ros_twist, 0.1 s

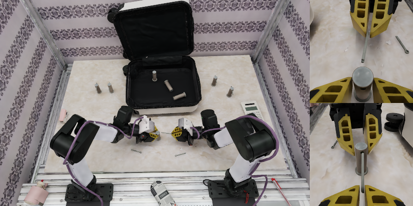R 235 -71 61, 12 94 -32, 99 -13 -1, 3. L 242 13 53, 0 -89 -45, -100 -1 0, 20. Camera -174 -15 977, 54 3 -84, -2 -100 -4

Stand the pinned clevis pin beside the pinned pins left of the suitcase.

right_twist: {linear: {x: -0.001, y: 0.004, z: 0.000}, angular: {x: 0.00, y: 0.00, z: 0.00}}
right_gripper: {position: 0.000}
left_twist: {linear: {x: 0.000, y: 0.000, z: 0.000}, angular: {x: 0.00, y: 0.00, z: 0.00}}
left_gripper: {position: 0.000}
